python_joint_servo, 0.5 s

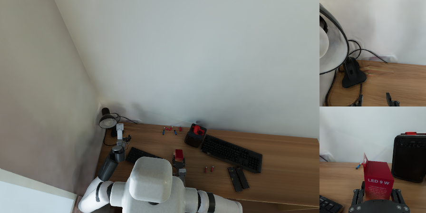R joints -3 48 -76 -102 11 -36 -68, 316 -146 70, 99 13 -3, 13 -99 -4, 52. L joints 11 32 9 -131 -71 51 59, 410 261 137, 70 10 -71, 14 -99 0, 58. Camera -89 -8 1362, 54 2 -84, 9 -100 3
right.servo_j([-0.056, 0.840, -1.322, -1.776, 0.194, -0.632, -1.186])
right.gripper.move(0.052)
left.servo_j([0.193, 0.551, 0.155, -2.283, -1.233, 0.895, 1.036])
left.gripper.move(0.058)

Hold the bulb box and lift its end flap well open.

right.servo_j([-0.135, 0.809, -1.224, -1.747, 0.185, -0.636, -1.125])
right.gripper.move(0.049)
